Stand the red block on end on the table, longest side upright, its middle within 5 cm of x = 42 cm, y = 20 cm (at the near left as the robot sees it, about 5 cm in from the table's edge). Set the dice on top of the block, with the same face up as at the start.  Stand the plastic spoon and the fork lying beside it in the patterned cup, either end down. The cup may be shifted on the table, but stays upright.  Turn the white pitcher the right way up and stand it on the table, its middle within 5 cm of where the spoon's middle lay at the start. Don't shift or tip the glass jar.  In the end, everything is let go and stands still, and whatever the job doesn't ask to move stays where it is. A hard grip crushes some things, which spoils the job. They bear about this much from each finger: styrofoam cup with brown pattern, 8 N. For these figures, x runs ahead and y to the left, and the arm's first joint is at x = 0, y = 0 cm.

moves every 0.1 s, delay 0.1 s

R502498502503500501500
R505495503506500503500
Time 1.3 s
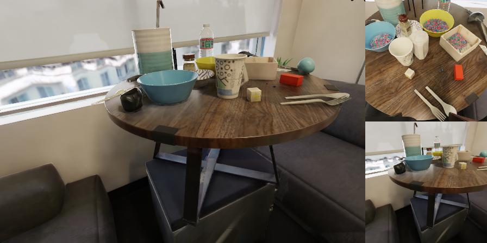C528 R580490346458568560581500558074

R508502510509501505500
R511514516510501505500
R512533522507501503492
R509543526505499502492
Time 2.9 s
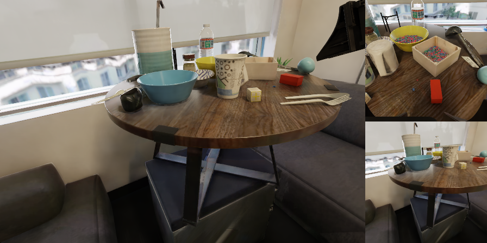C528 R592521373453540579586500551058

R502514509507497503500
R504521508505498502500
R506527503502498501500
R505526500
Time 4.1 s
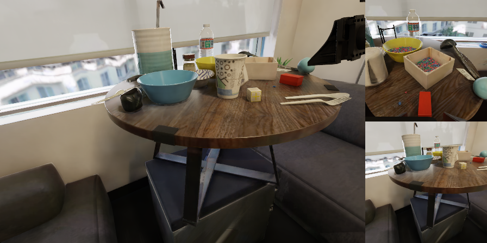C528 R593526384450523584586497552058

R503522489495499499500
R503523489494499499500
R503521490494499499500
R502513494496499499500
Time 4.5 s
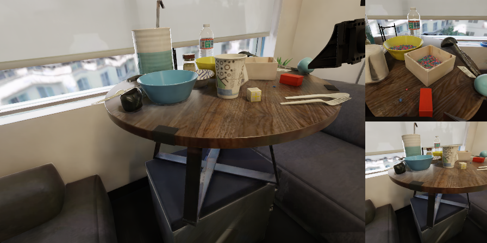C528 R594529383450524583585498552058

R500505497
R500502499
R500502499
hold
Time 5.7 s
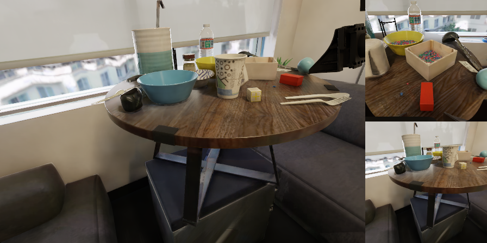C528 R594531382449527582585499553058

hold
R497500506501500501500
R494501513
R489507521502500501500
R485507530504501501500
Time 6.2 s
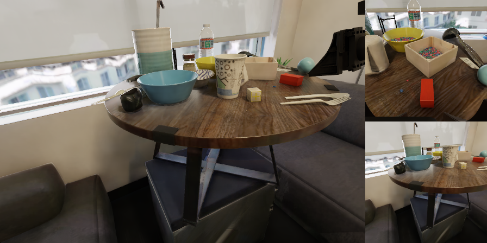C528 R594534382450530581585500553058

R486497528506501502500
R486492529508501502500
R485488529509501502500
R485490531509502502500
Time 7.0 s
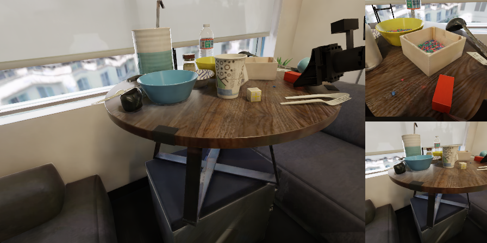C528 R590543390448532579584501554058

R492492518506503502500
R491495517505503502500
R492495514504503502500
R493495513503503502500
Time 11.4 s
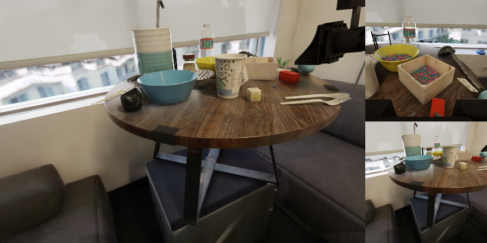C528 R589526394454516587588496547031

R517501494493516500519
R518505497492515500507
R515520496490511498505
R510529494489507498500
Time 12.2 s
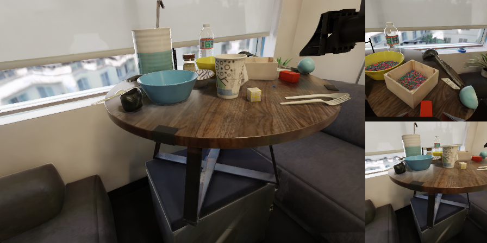C528 R593521394469516594595498532054

R503538490488501497500
R503541490488501497500
R503541490488501497500
R503540490488501497500
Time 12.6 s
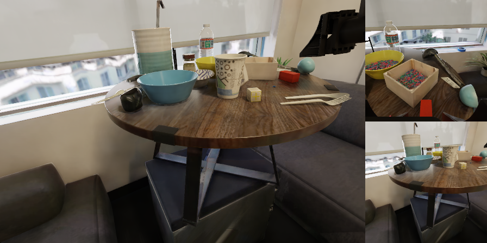C528 R593522394469517594595498532054

R503536490489501497500
R502535490490501497500
R502535490490501497500
R503535490490501497500
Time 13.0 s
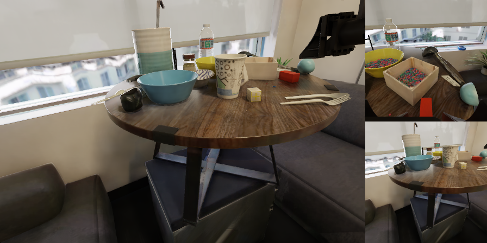C528 R593523394469518593595498532054

R503531491490501498500
R502521492493501498500
R501510496496501499500
R500502499
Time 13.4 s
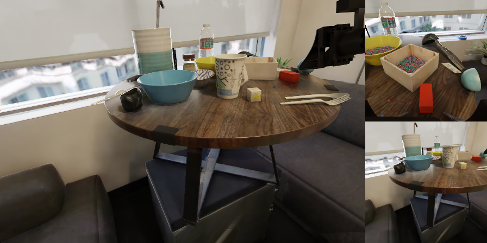C528 R594531391470527592595498531054

hold
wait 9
R498499507502500501500
R496500513
R493505522
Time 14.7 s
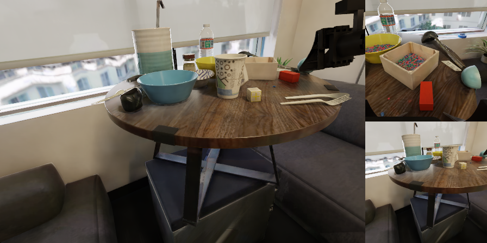C528 R594533391471528591595499531054

R491504531505500501500
R492496527506500502500
R492494525507500502500
R493492524507500502500
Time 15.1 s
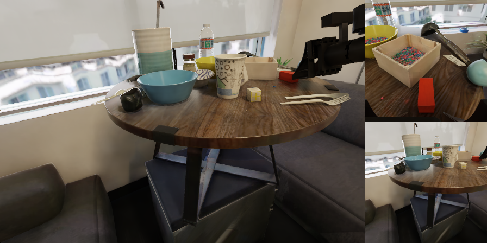C528 R593539395471532590595499531054

R492492528508500502500
R493491523507500502500
R494491519507500502500
R495491516506500502500
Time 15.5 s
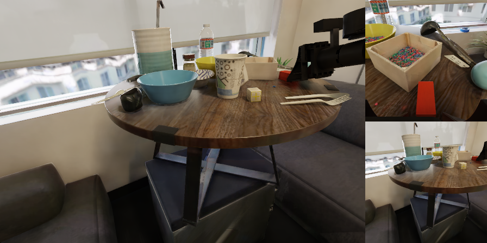C528 R591542400471531590595499531054

R495491516506500502500
R495492515506500502500
R495493515506499502500
R496493513505499501500
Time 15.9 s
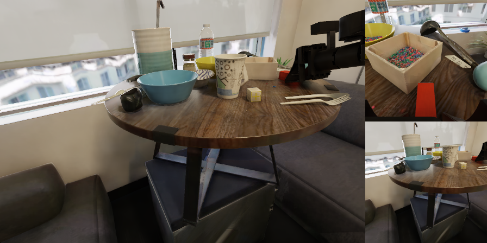C528 R591543402471531591595499531054

R497493510504499501500
R497493508504499501500
R497493508504499501500
R497493508503499501500
R497493508503499501500
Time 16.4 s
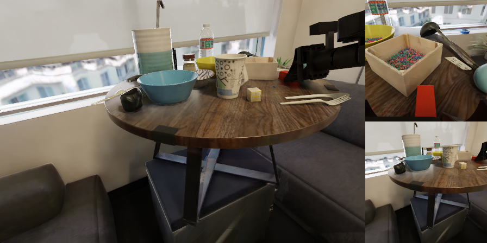C528 R591543403471529591595499531054

R498493506503499501500
R499494504
R499493503502500501460
R499491503502500500460
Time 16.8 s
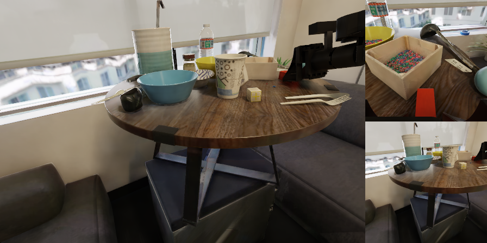C528 R590543404471528591595499531047

R499492502502500500460
R500493502502500500475
R500493501502500500475
R500493501502500500475
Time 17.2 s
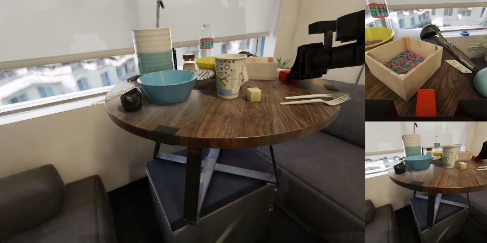C528 R590543404471528592595499531026

R500493501
R500493501
R499493501
R499494501
R499494501
R499494501
R500495501
R500495501
R500495500
R500496500
R500496500
R500496500
R500496500
R500497500
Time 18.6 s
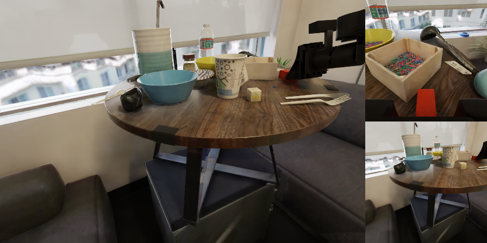C528 R590542405471527592595499531026

hold
hold
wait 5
R500487501502500501490
R499473503504500502490
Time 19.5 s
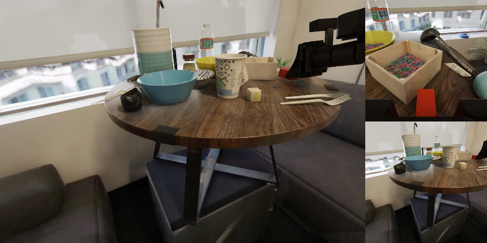C528 R590541405471526592595499531026

R498465501503501501490
R497466497500502501490
R495476489493505499490
R493487483487509498490
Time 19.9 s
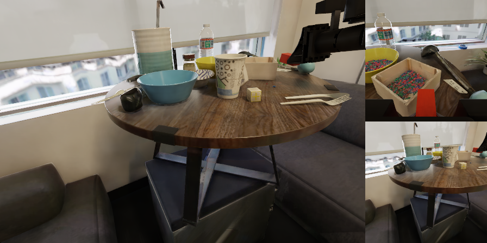C528 R589527406470518594595498530026

R491496476481513498490
R491500472477517498490
R493502468474520499490
R496504465472523499490
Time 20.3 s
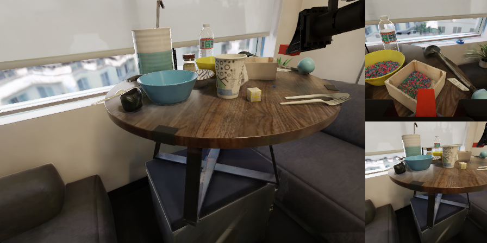C528 R583519399477528593597500524026

R499509462471524499490
R502514460469524498490
R504523458468523497490
R505528457468523496490
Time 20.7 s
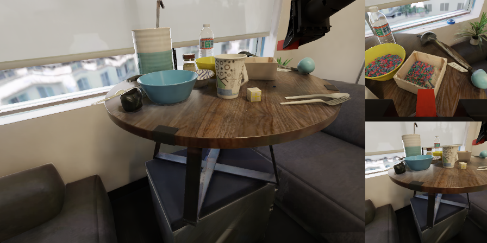C528 R576515391491547588600505507026

R502529456469523496490
R498530454468523496490
R493532452468522497490
R491532449468523498490
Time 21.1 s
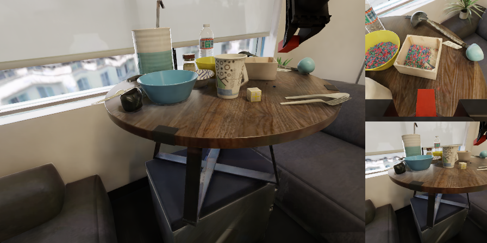C528 R571513381503565576599507490026

R490529448469523499490
R488526449470523499490
R486524449470523501490
R483524447470522503490
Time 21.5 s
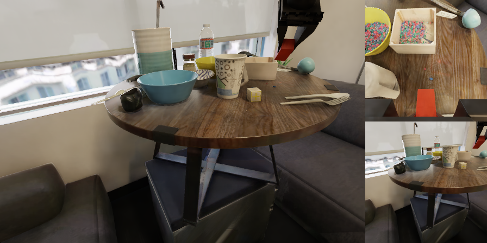C528 R562515370511580558596507471026

R481523447470522504490
R479522447470521505490
R476521450471521507490
R475520453472521508490
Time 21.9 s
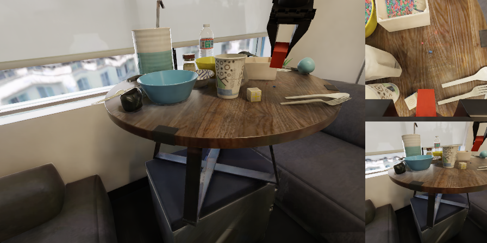C528 R553516359512592539589508454026

R474520457472521508490
R472519460473521509490
R471518462474521510490
R471516461475521511490
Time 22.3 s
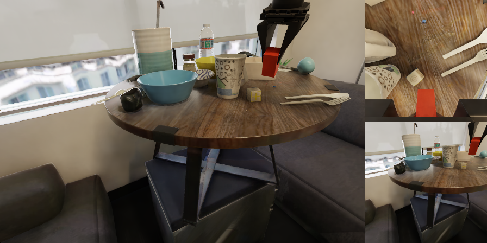C528 R544517350505598519579508439026

R468508464477520514490
R467503465478520516490
R468505468480519516490
R467503472483518517490
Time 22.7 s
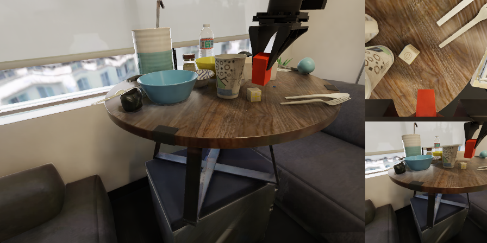C528 R536518341493600502567506426026

R469503479487516516490
R471505485490514515490
R478514491492510510490
R485519495493508506490
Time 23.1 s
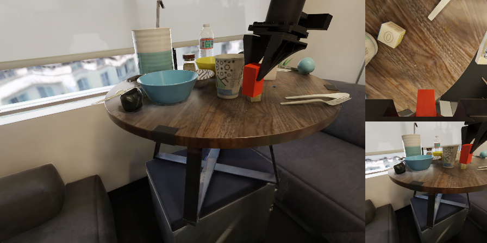C528 R529520335481598492556505418026

R489520497494506503490
R493517497495504501490
R496519496494503500490
R498522495494503498490
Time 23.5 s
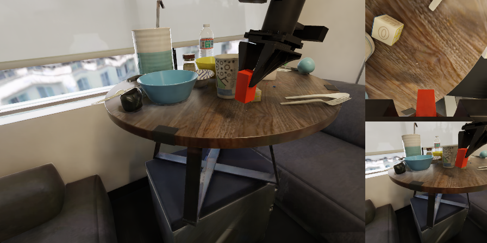C528 R526523336476597493553507416026

R500525493493502497490
R500527493493502496490
R501529493492502496490
R501530493492502495490
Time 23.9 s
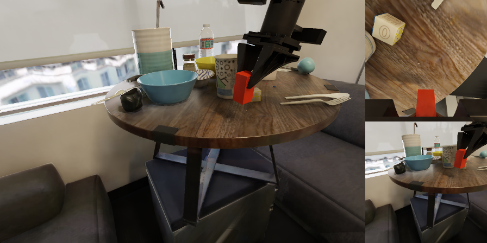C528 R525523336475596493553508415026

R502531492492502495490
R503531492492502495490
R502528492492502495490
R502526492492502496490
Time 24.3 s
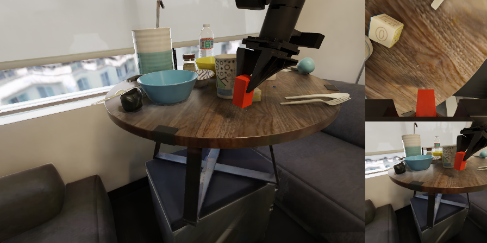C528 R525526336475597492553507415026

R502524493492502496490
R502523493493502496490
R502523493493502496490
R502523493493502496490
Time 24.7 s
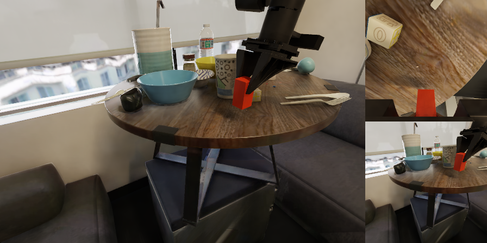C528 R525526336476597492553506415026

R502521493493502496490
R502513494495502497490
R501504496
R500498498
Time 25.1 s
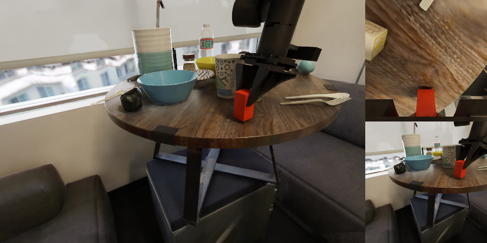C528 R526533334479597487551499414026

R500497499
R501497500
R501497500
R501497500
R501497500
R501497500
R501497500
R501497500
R501498500
R501497500
R500497500
